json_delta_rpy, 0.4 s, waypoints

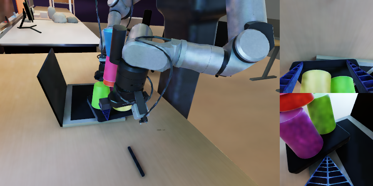R 331 -5 38, 31 82 -48, 90 -42 -15, 0. L 320 179 44, 2 -24 -97, 100 8 0, 103. Camera 504 664 406, -40 -79 -46, -91 41 10

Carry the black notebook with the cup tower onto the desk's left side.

{"right": {"position": {"x": -23.0, "y": 53.3, "z": 11.9}, "rotation": {"roll": 2.2, "pitch": -0.3, "yaw": 2.0}}, "left": {"position": {"x": -14.0, "y": 26.8, "z": 5.0}, "rotation": {"roll": -1.7, "pitch": -0.5, "yaw": -1.6}}}
